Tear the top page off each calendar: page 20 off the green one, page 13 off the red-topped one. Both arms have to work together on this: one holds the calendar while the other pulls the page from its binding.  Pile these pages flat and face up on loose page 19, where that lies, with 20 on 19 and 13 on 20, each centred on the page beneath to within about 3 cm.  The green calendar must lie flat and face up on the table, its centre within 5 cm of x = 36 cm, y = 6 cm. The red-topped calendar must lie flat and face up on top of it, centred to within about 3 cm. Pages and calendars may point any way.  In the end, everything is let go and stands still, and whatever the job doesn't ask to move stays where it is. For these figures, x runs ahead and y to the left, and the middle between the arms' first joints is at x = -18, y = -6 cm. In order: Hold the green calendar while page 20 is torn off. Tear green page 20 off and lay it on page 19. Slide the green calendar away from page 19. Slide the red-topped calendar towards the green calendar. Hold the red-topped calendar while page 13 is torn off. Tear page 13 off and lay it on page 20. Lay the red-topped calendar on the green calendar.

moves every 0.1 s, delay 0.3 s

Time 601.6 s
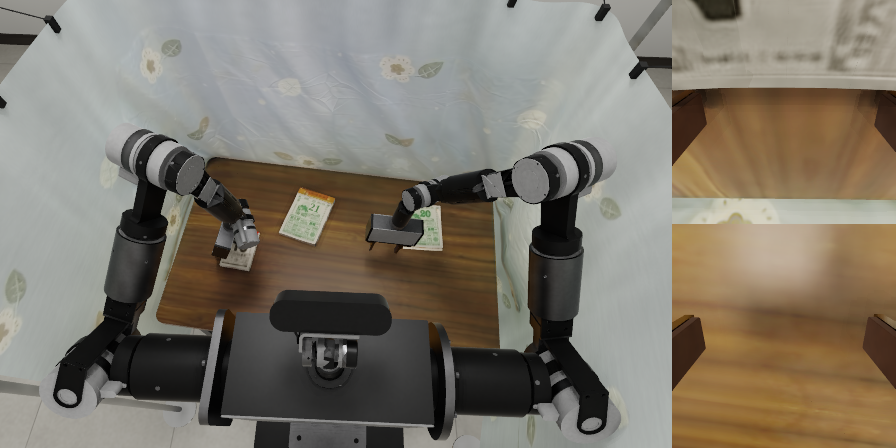C563 R536777372489599501599511493070e582633342 L412791381463593505485500401074e431643350

R491501495e502503503 L512500495500500499500
R490501495 L512501495e491499504
R489501494500500501500 L513500495500500499500e488500506
R490501494 L513501495
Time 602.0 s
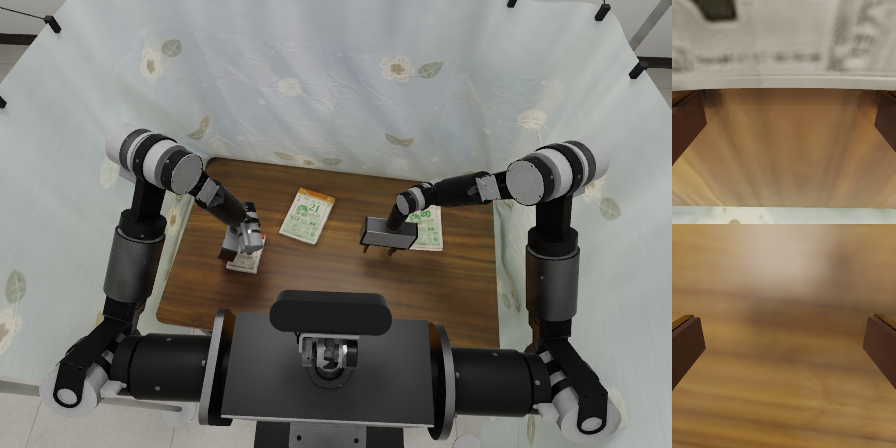C563 R532778369488599501599512493070e580633342 L417792378465593505485499401074e430642351

R490501495500500501500 L512501495500500498500
R490501495e500503503 L513500495
R491501495500499501500e501503503 L511500495500500499500e490501505
R490501495 L512500496500500498500e487502508
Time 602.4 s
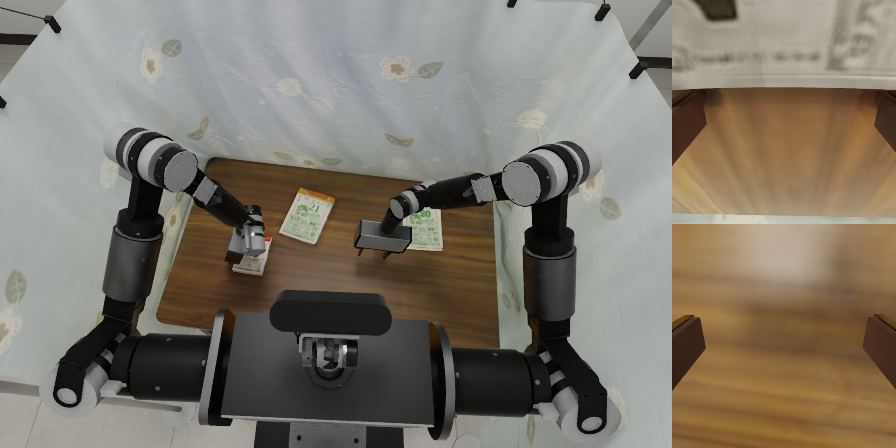C563 R527778367487599501599513493070e579634342 L422792376466594505485500401074e428642352

R489501494 L513501495
R490501494500500501500 L512501495499499499500
R490501495e500503503 L512501495499499498500e493503505
R490501495 L513500495e491503506
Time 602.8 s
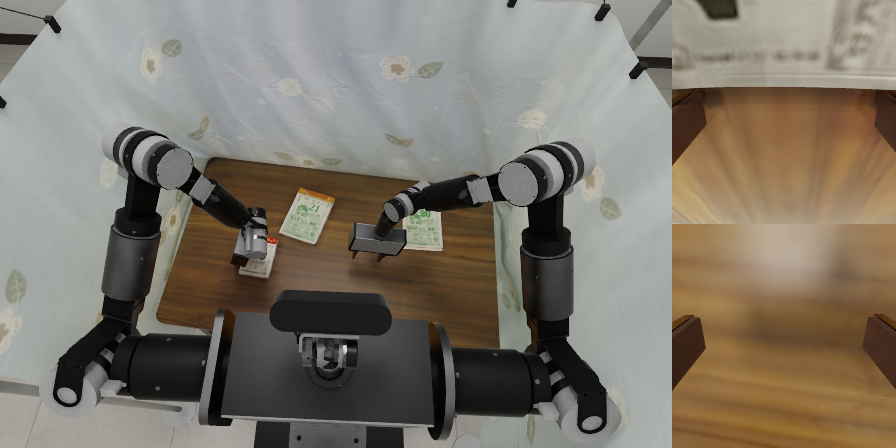C563 R523779365486599501599514493070e578636342 L427792374468595505485500401074e425642353

R490501495500500501500 L513500495500500498500
R490502495 L513501496
R490502494 L512501496500500498500
R490501494500500501500e499504502 L512500495e489504507
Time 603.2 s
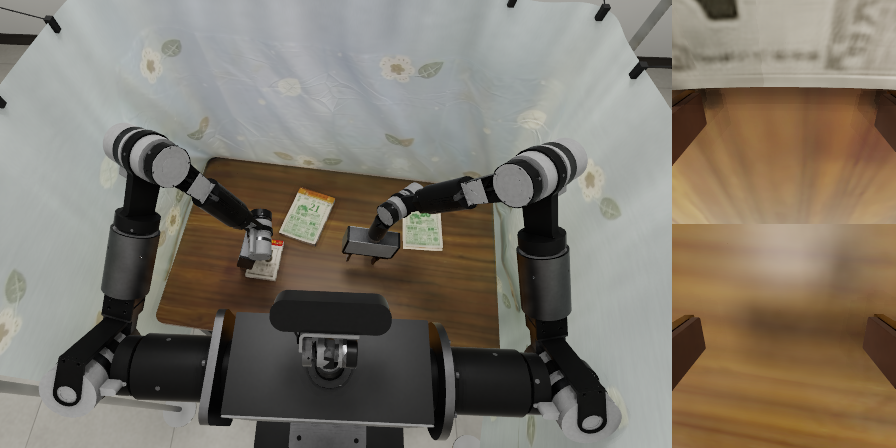C563 R518779363485599501599516493070e576637342 L432792372471596504487500401074e424643355

R490501495e501504504 L512500495499500498500e487506509
R490501495 L514501495499500497500
R491501495500500501500 L512501496500500498500
R490501494 L513501496500499498500e493505506
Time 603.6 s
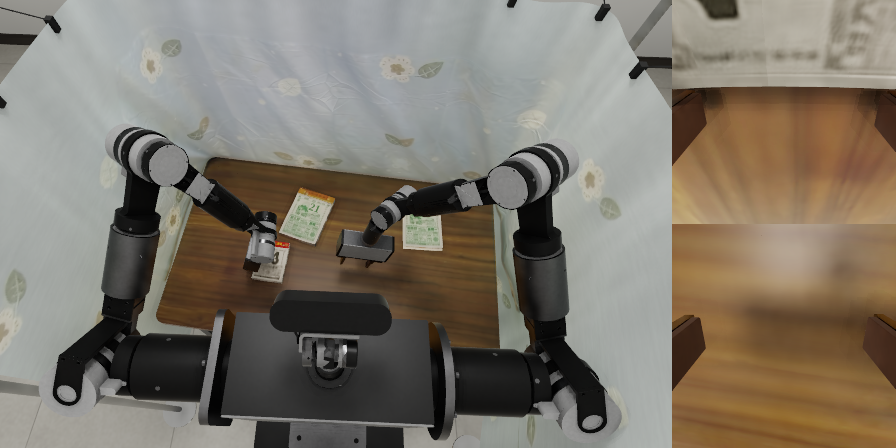C563 R514780361483599501598517493070e574638342 L437792370473596503487499401074e422644356

R489502494 L514500496500499497500e489506508
R490502495500499501500 L513501495499500497500
R490501495e500505504 L512500496499500498500
R490501494 L513500496500500497500
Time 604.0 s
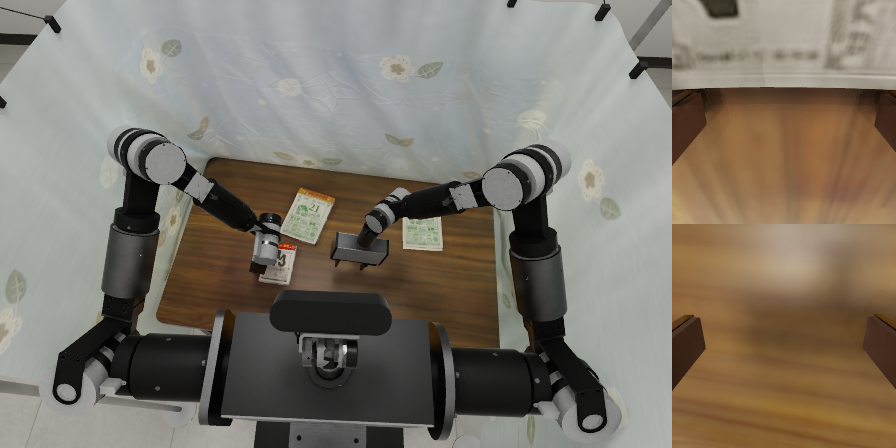C563 R510780359483598501598517493070e572639342 L443792368477597503487500401074e421646357

R490501495500500501500 L512501496
R490502495 L512501496500499498500e491508508
R489502494 L514500496499499497500e487509510
R490501494 L513501495499500496500
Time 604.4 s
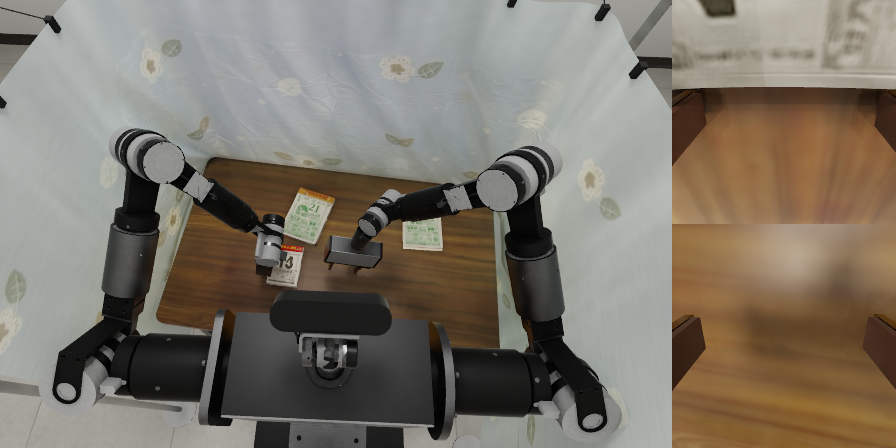C563 R505781357481598501598519493070e570640342 L448792366480598502487500401074e419647359

R494501496e501504503 L512501496500500497500
R496501498e504504506 L513500496500499497500
R496500498 L513500497500499497500e492507507
R497500498 L512501497499499497500e490509508
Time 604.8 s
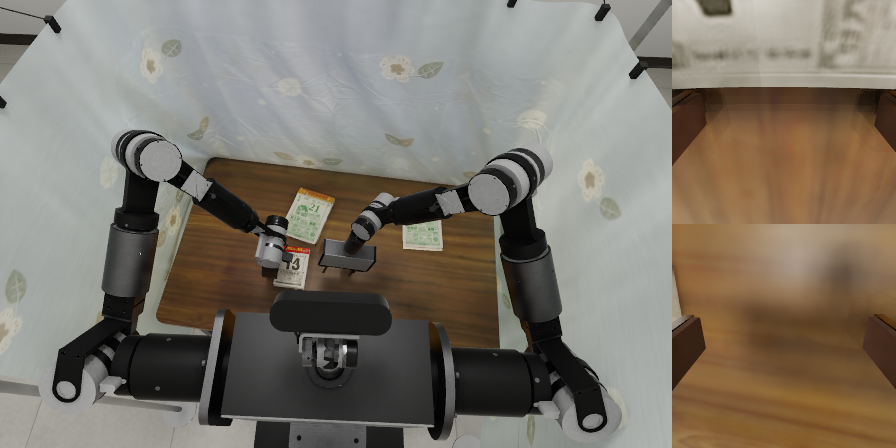C563 R502781355481598501598519493070e567641342 L453792364485599501488500401074e417649361

R497500498 L514501496499499496500
R497500499 L513501497500499496500
R496501499 L512501497500499496500e495506505
R496501498e502504504 L513500497500499496500e493508506
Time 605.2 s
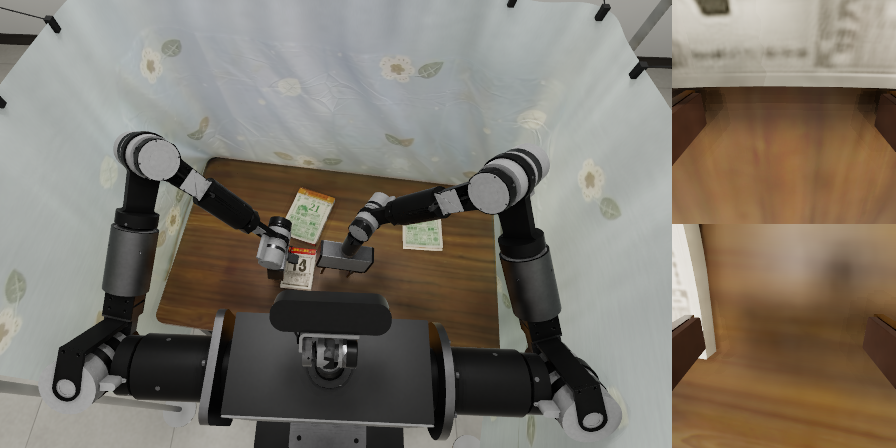C563 R500781354481598501598519493070e567643343 L459792362490599500490499400074e416651362

R496500498e503504505 L513501496499499497500
R496500498 L512501497499499497500
R498501498 L511501497500499496500
R498501499 L510500498500499497500
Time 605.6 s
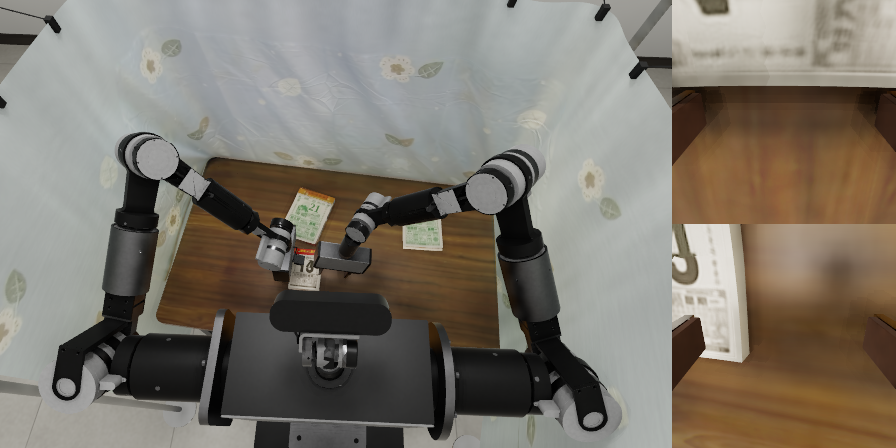C563 R498782354481598501598519493070e567644343 L464793361495600500492500400074e415652363

R498500499 L508500498500499498500e494508505
R498500498e504503505 L503497499e489506506
R497500498e505504506 L499495499
R497500499 L498494500
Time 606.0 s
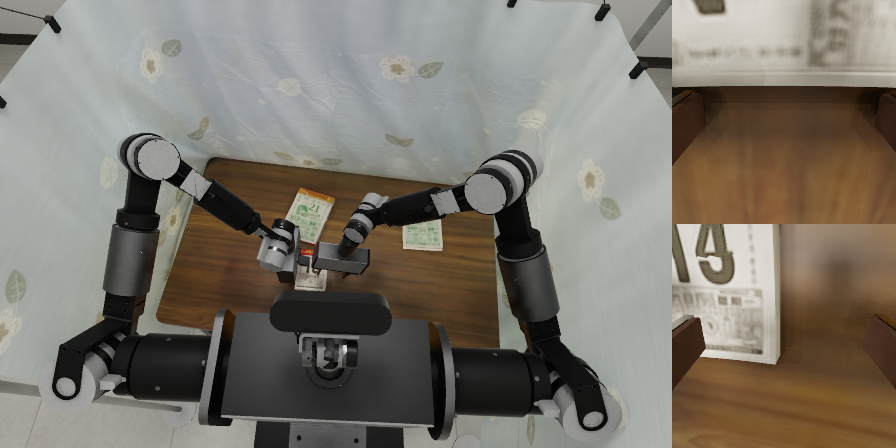C563 R497782353481598501598519493070e567644344 L469793360500600500493500400074e414653364

R498500499 L498495500
R498500499 L499495500500500500471
L500495500500500500471e491503503
R499501499 L500495500500501500488e490504504
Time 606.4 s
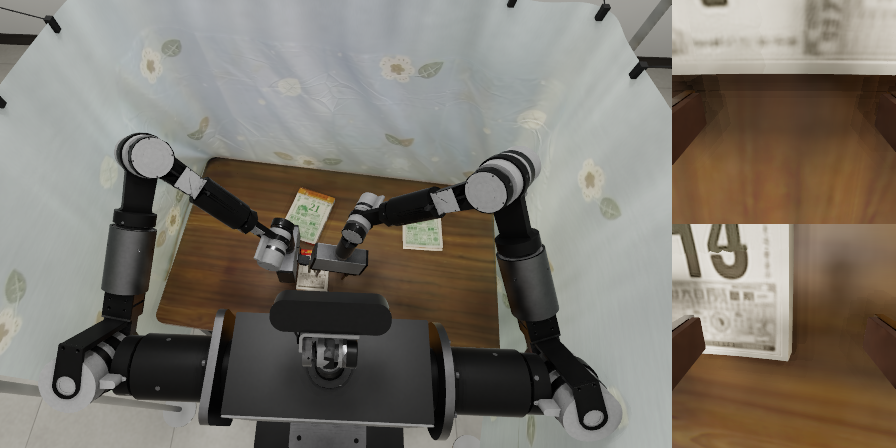C563 R497782353481598501598519493070e567646345 L468791360500600499494500400074e411654365

R499501499e505505506 L500496499
R499500499e506505507 L500497500
R498500499 L500497500
L500497500
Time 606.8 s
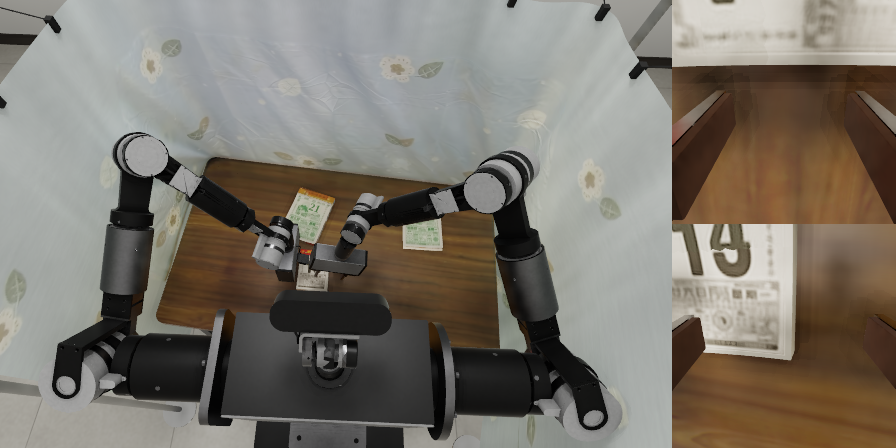C563 R496782353481598501598519493070e567646345 L468788360500600500493500400047e409654366

R499500500 L501497500500500500460
L501497500500500500460e494504503
Re505504506 L500498500500500500476e493505504
R499500499e506505507 L500498499500500500493
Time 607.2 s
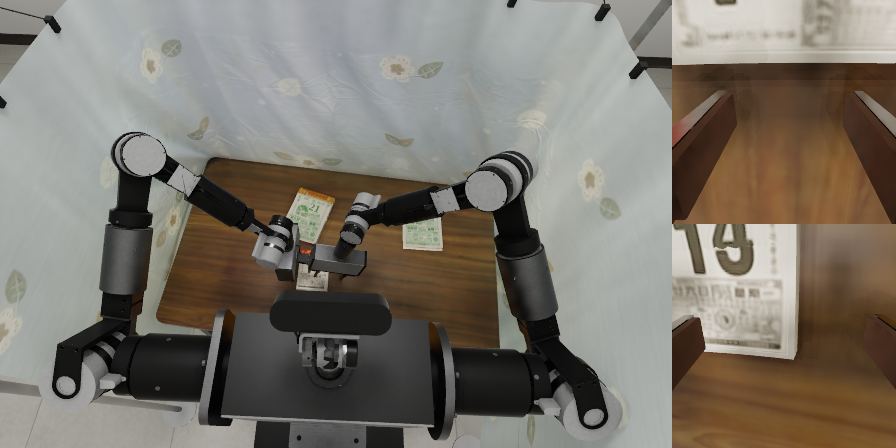C563 R496782353481598501598519493070e568648347 L468787360500600499493499400024e408654366

L500498500
L501498500
L501498500
L500497500
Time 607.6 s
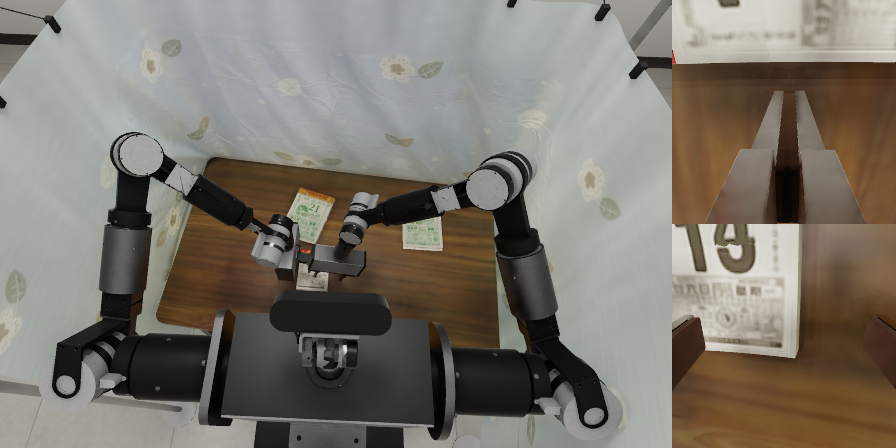C563 R495782352481598501598519493070e569648348 L468786360500600500493500400000e407655367

R499500500e506506507 L500497500e494503502
Re507507508 L500498500e494504503
R498500499 L501498499
hold
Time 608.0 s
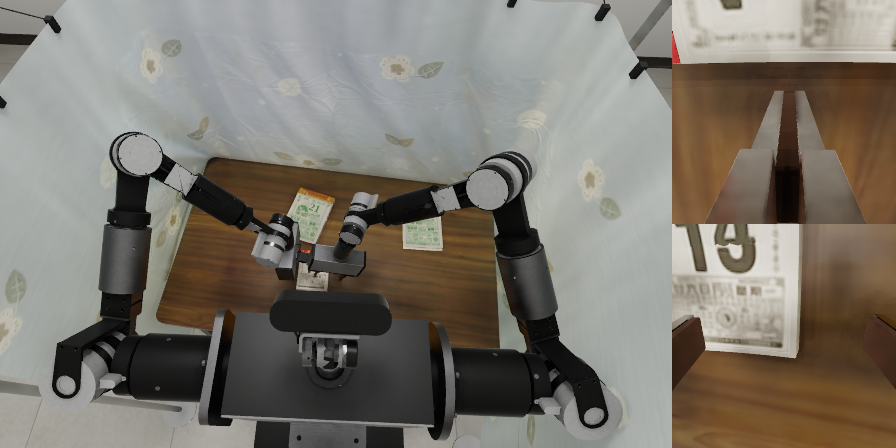C563 R495782352481598501598519493070e570649348 L468785360500600500493500400000e406655367

hold
hold
hold
hold
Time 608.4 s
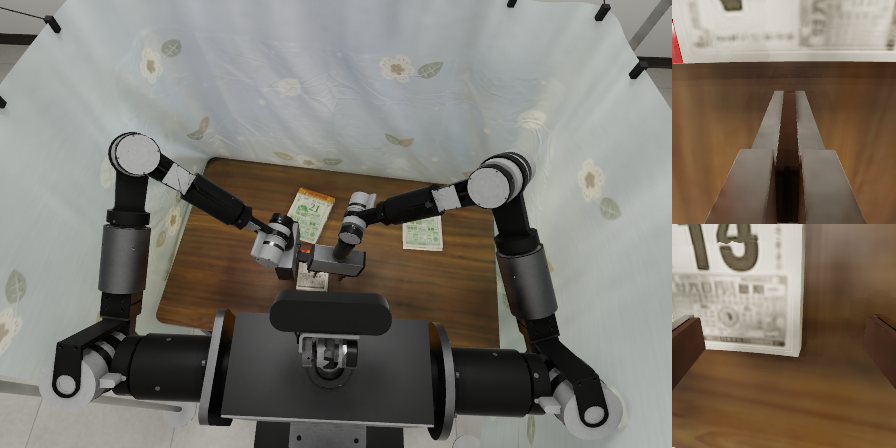C563 R495782352481598501598519493070e570650349 L468785360500600500493500400000e405655367

hold
hold
hold
L500500503e499502501
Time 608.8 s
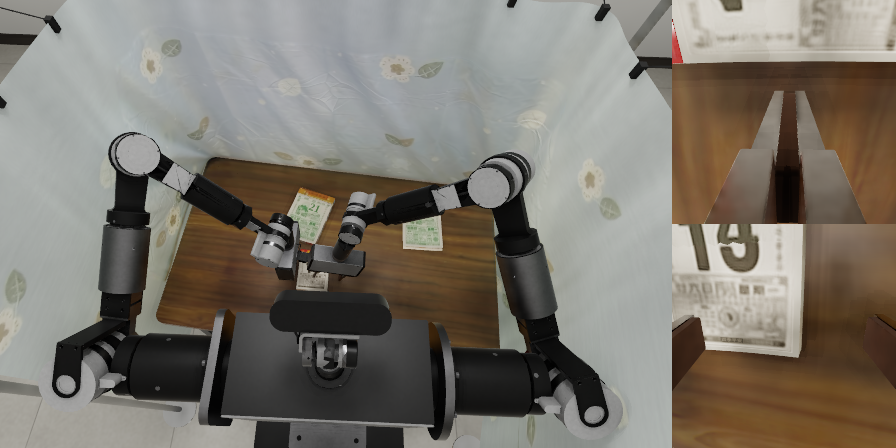C563 R495782352481598501598519493070e571650350 L468785360500600500493500400000e405655367

L502501509499499501500e500506503
L504501516498498503500e503510504
L506501520497498504500e506514505
L508500522495497504500e507518506
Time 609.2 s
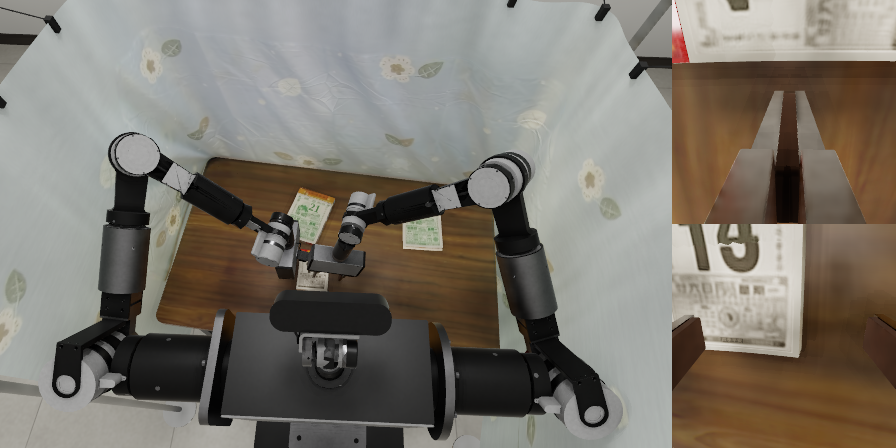C563 R495782352481598501598519493070e571651350 L469784362499600499494499400000e405657368

L509499520492497504500e508521507
L510498516489498503500e509523507
L512496511487498502500e510525507
L513494507486499500500e510525506
